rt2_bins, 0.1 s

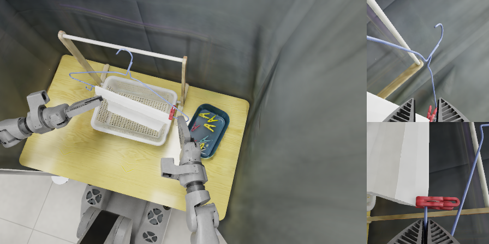R 497 -225 367, 84 44 -32, 38 -5 92, 3. L 465 58 419, 56 -82 14, -57 -26 78, 28. Camera 299 -293 1247, 21 6 -97, 29 -96 0

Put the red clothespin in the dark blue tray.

0 128 128 128 128 128 128 255 128 119 129 137 126 122 184
